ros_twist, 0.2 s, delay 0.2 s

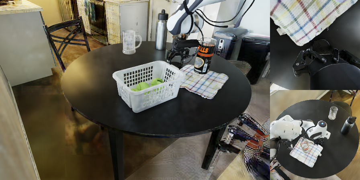R 679 -148 7, 0 0 -100, 44 90 0, 78. Camera 78 645 461, 65 -51 -56, -61 -79 0

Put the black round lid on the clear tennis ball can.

twist: {linear: {x: 0.000, y: 0.000, z: -0.005}, angular: {x: 0.00, y: 0.04, z: 0.00}}
gripper: {position: 0.039}
